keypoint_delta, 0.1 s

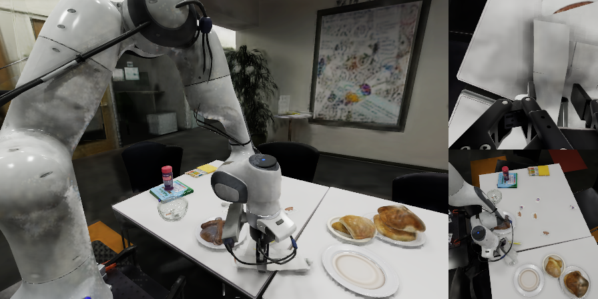R 99 518 534, 3 99 13, 22 -14 97, 45. Camera 534, -1 29 96, 100 3 0

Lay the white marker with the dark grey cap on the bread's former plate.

R500501498500501496502499505
